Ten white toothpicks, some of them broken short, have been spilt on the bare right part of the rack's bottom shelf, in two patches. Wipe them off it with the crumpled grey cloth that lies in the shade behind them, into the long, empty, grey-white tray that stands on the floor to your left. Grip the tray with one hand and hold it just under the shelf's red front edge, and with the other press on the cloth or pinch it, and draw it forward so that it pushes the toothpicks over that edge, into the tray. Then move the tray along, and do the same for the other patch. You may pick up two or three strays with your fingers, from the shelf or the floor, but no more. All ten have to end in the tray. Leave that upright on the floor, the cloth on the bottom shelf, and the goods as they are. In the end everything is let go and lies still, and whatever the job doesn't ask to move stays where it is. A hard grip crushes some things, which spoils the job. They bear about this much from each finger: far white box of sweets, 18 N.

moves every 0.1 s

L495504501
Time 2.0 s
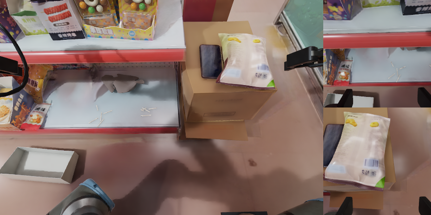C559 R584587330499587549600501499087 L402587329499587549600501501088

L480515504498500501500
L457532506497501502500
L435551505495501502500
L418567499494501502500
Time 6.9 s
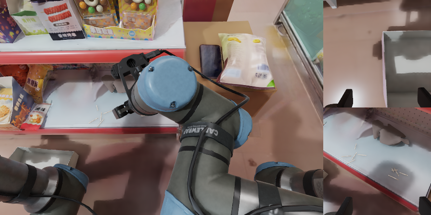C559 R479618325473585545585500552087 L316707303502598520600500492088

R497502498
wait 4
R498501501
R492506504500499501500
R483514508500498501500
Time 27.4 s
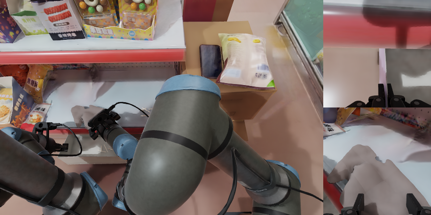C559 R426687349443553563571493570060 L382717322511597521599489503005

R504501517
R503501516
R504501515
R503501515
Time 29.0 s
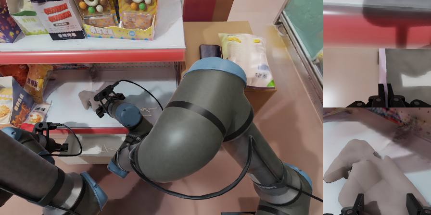C559 R430687372449563559572493569060 L382717322511597521599489503005

R504501516495500495500
R504501516495500495500
R504501515495500495500
R504501514496501496500
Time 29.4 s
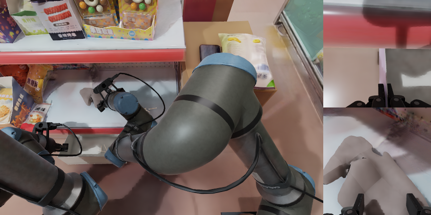C559 R431687377453569555571493570060 L382717322511597521599489503005

R504501513497501496500
R503501511497501497500
R503501507498500498500
R502500506498500498500
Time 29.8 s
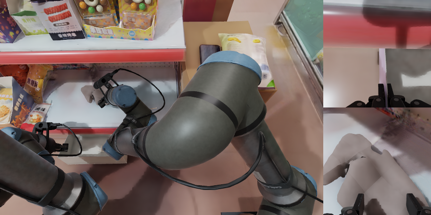C559 R432688381455572553572493569060 L382717322511597521599489503005

R502499506498500498500
R502498508497500497500
R502498505
R501495503
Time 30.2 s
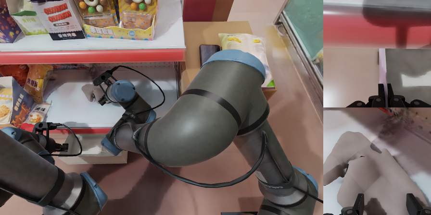C559 R433687383457575551571493570060 L382717322511597521599489503005

R500494500
R500492500
R500492500
R500492500
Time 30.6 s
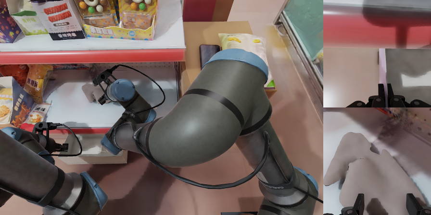C559 R433686383458575551571493570060 L382717322511597521599489503005

R500492500
R499493501
R499493501
R499494501
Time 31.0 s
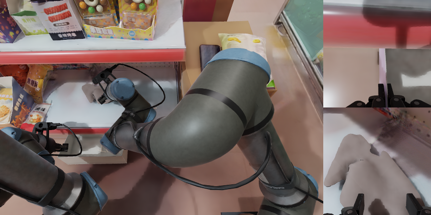C559 R433685383458575551571493570060 L382717322511597521599489503005

R499493500
R499493500
R499493500
R499494500
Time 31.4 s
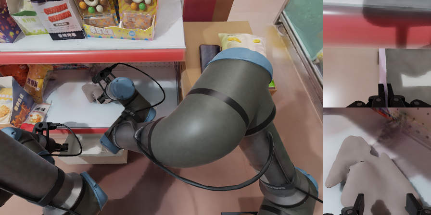C559 R433684383458575551571493570060 L382717322511597521599489503005

R499494500
R499494500
R499494500
R499494500
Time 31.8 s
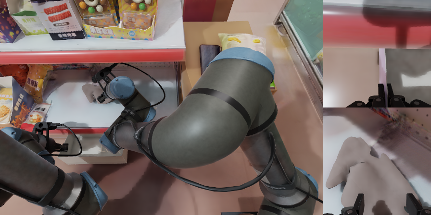C559 R433683383458575551571493570060 L382717322511597521599489503005

R499494500
R499494500
R499495500
R499496500
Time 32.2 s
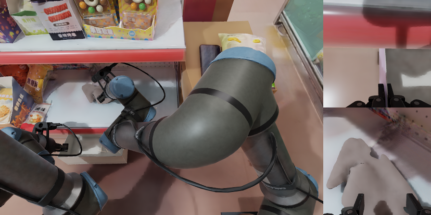C559 R433682383458575551571493570060 L382717322511597521599489503005

R499497500
R499497500
R499497500
R500498500
hold
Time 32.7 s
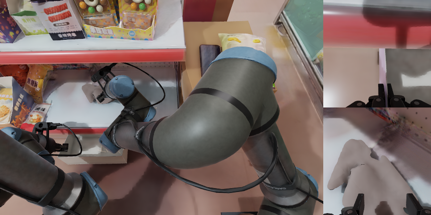C559 R433681383457575551571493570060 L382717322511597521599489503005

hold
hold
R497501502500507500507
R495502503500514500507
R492503503500520500507
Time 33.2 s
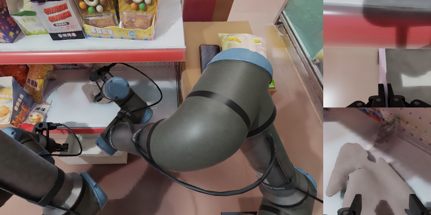C559 R432681384463574555578493562066 L382717322511597521599489503005

R493505502500520500500
R495509501500512500500 L500504500
R498514501500505500500 L500507500
R501516500 L500511500
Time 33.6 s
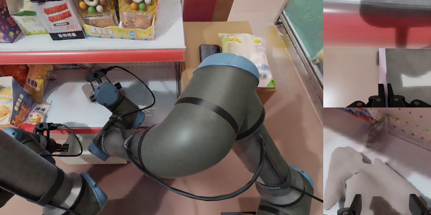C559 R430684384470574560586494550066 L382718322510597521599489503005

R501515500 L500511500
R501511500 L500511500
R501509500 L500510500
R501507500 L506507500
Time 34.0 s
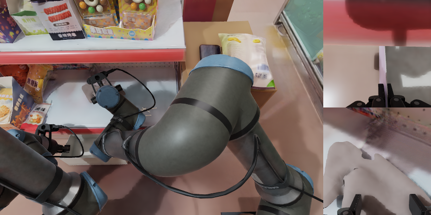C559 R430687384470574560586494550066 L382722322510597521599489503005

R501507500 L512504500
R507506500 L517501500
R513505500 L517501500
R518503499500501499500 L517501500
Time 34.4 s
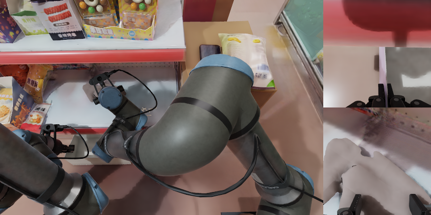C559 R433688384470574560586494550067 L387722322510597521599489503005

R518502499 L517501499
R518502499 L518501499
R517502500500501500500 L517501499
R517502500 L517501500
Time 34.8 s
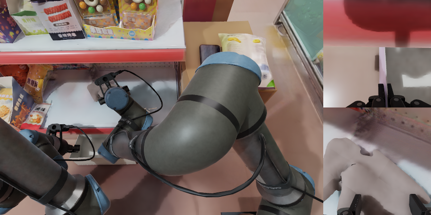C559 R438688384471574561587493549067 L393722322510597521599489503005

R517502500500502499500 L517501499
R518502500 L517501499
R518502499 L517501499
R519502499 L517501499
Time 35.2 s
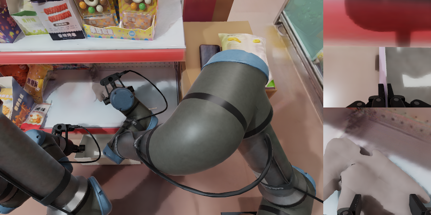C559 R444688383473574562588493548067 L399722322510597521599489503005

R518502499499501500500 L518501499
R518502499 L518501499
R517502499 L516501500
R517501499500501500500 L516501499
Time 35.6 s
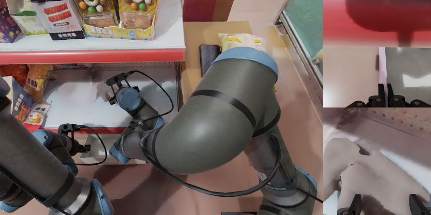C559 R450688383473574561588493547067 L405722322510597521599489503005

R517501500 L516501499
R518501500 L518500499
R518502500500501499500 L517500500
R518502499 L517501499
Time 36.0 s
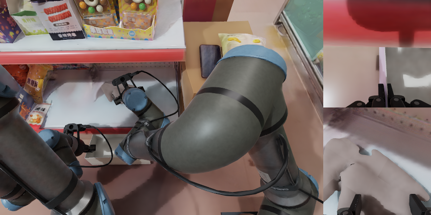C559 R456688383474574562589493546067 L411722322510597521599489503005

R517501499500502499500 L516501499
R518501499 L517501499
R517501499 L517501499
R518502500 L517501499
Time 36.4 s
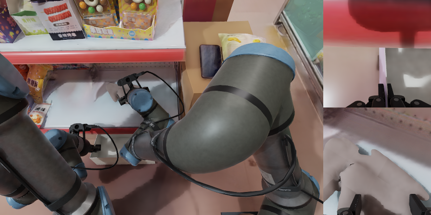C559 R462688382475574562589493544067 L417722322510597521599489503005

R517502500500501500500 L517501499
R517501499 L517500500
R518501499 L517501499
R518501499499501500500 L517501499
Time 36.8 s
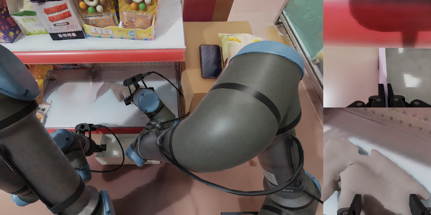C559 R468688382475574563590493543067 L423722322510597521599489503005

R517502500 L516501499
R511501500 L510501499
R510501500500501499500 L509501499
R510501499 L509501500
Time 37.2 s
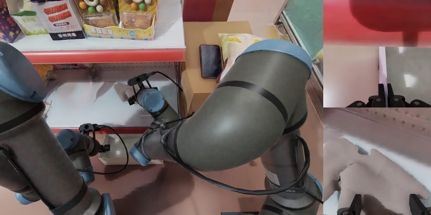C559 R472688382476574563590493543067 L427722322510597521599489503005

R513502499 L512500500
R512501500 L510501500
R510501500500501500500 L510501500
R509501500 L509501500
